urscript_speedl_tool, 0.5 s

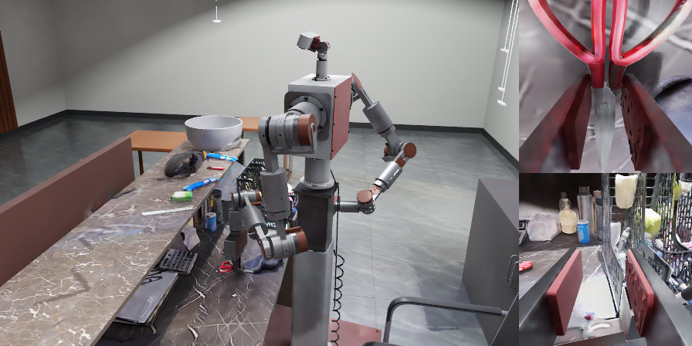R 205 871 1949, -91 14 38, 39 0 92, 28. L -92 1000 1617, 1 100 -1, 30 1 95, 18. Camera 1043, 0 34 94, 100 0 0

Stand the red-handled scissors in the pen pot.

speedl(in_tool([0.000, 0.000, 0.000, 0.00, 0.00, 0.00]), a=5) # right
rq_move(167) # right
speedl(in_tool([-0.001, 0.006, -0.029, 0.00, -0.01, 1.59]), a=5) # left
rq_move(241) # left
